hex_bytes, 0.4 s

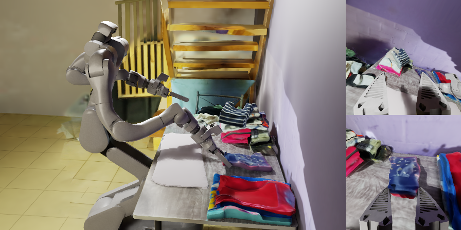R 273 850 1654, 67 74 10, 12 3 -99, 94. L 81 641 2008, 93 36 -11, 1 -33 -95, 119. Base. Camera 892, 0 34 94, 100 0 0

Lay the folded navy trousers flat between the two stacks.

7417F07EE8117D77F28BF800800800800800800023800800800
